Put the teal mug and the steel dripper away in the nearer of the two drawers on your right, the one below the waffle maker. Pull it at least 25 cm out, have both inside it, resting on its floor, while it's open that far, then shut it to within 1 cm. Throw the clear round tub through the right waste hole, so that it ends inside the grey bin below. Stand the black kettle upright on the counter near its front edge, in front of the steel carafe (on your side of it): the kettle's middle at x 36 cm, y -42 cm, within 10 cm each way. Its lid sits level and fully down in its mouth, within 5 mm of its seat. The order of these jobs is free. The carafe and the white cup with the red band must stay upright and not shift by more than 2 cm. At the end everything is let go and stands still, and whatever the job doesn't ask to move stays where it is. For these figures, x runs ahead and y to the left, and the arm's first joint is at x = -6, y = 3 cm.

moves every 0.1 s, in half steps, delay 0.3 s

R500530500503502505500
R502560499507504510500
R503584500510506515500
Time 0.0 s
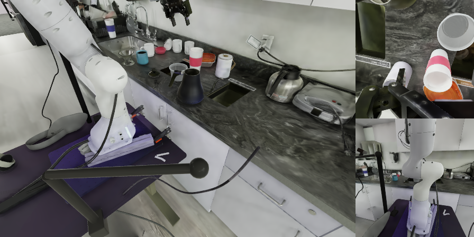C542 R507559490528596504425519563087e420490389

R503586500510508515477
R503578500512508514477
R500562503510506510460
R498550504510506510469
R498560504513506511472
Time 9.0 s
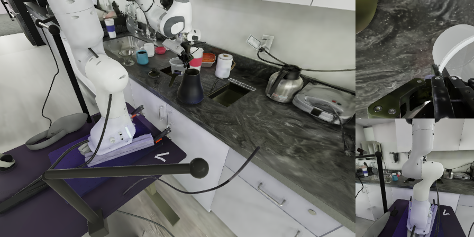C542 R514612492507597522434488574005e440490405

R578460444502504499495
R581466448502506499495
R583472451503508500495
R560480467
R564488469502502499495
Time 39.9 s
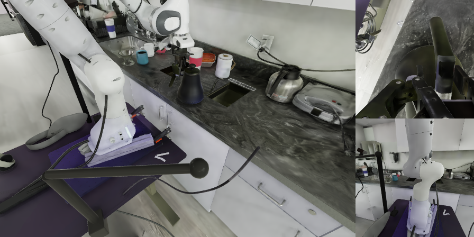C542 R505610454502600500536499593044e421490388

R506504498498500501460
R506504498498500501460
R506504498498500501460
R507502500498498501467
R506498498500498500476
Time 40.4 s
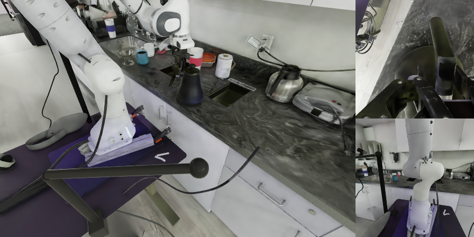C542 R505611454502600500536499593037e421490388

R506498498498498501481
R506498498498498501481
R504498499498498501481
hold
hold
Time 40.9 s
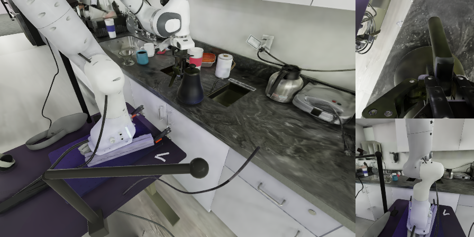C542 R505612454501600500536499593019e422490389

hold
R498498497
R496484498
R496470498
R496442498
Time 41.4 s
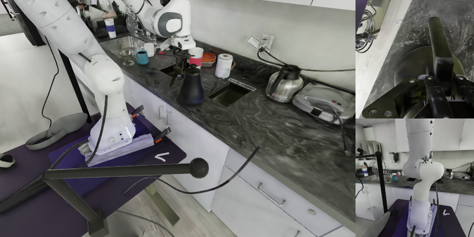C542 R506612454501600500536500593019e423490389

R500416500
R502422503504502495490
R502434503504502492490
R500454503504500492490
R498466501505500494490
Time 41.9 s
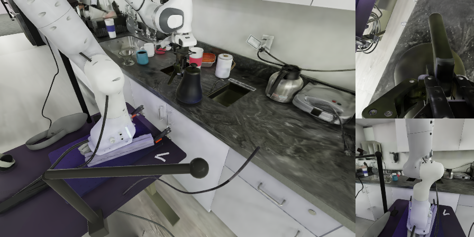C542 R506608453498600497535503594019e422490389

R498472501504500495490
R498472501504500495490
R498474501504502495490
R498480501
R498488501
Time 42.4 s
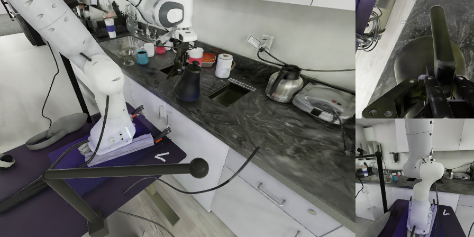C542 R506604454499600498535502594019e420490387

R496498501
R496506501
R496510501
R497510502
R500506503
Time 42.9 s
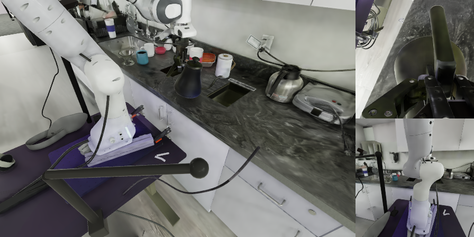C542 R506600454502600500535500594019e417491385

R502504506
R502502506
R502502506
R503502505
R503502505
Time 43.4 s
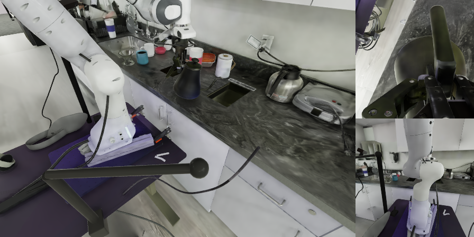C542 R505601453501600499536500593019e417491385

R503502505
R502502503
hold
hold
hold
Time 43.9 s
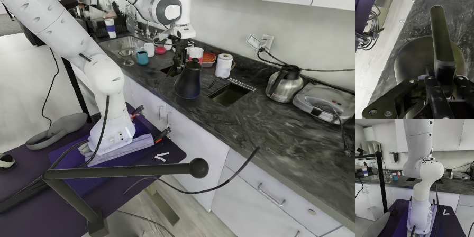C542 R505601453501600500536500593019e417491385

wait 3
R523488484
R545478466500504500490
R563470450500506500490
R580474436498506501490
R586482427497506502490
R587490422494504502490
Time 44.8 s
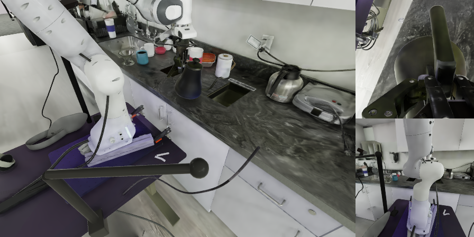C542 R508600452502600501538499592019e417491385

R563494440492502503490
R563498440492500503490
R568498440494500502490
R578498430494502502490
R565498439494500502490
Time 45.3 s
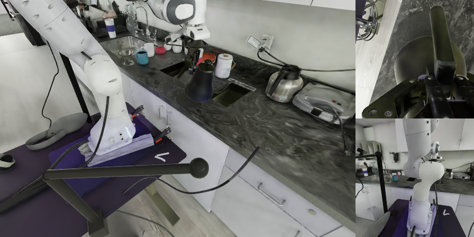C542 R521598443502600502545497589019e421490387

R568498437494500502490
R573500436493500500490
R581500431493502500490
R564500442493500500490
R569502439493500500490
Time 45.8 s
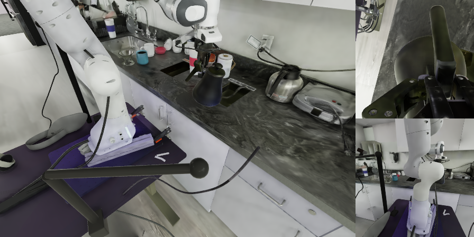C542 R531598434501600502549497587019e427489390

R574504438493500500490
R582504429494502499490
R568504440
R571506437
R573506436496498501490
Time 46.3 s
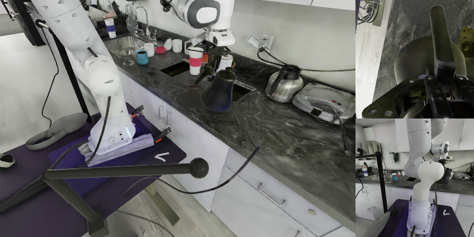C542 R542598426501600502553498585019e434489392

R581506431496500501490
R566504444
R567508443
R570510443498500501490
R578512437
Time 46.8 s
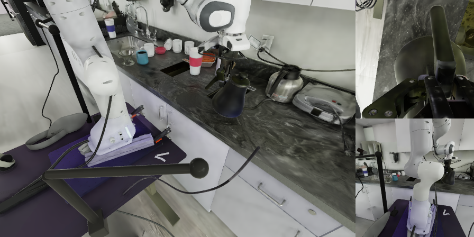C542 R554599416502600500556499583019e443490395

R563510448
R560520450498500501490
R553526457
R550530460
R547528462498498501490
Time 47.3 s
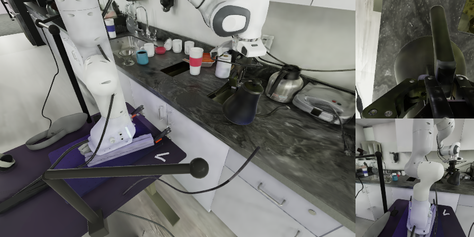C542 R564601407502600500559499581019e452491397

R539522465
R528520473
R518518480
R511518485
R505516487
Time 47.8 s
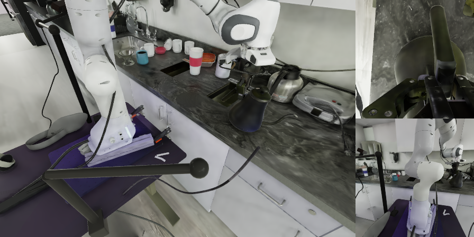C542 R571606402501600499560500580019e460494399

R502522486
R501526487
R500532486
R498536487
R497534485501496504490
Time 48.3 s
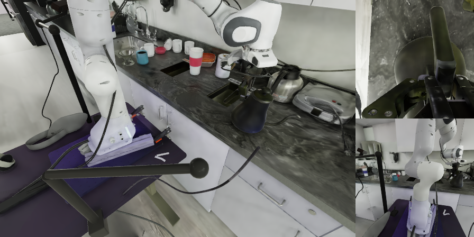C542 R573607402503600499560499580019e462494399

R494532485501496504490
R492528486499496506490
R493526483499494506490
R493526483499494506490
R493524483499496506490
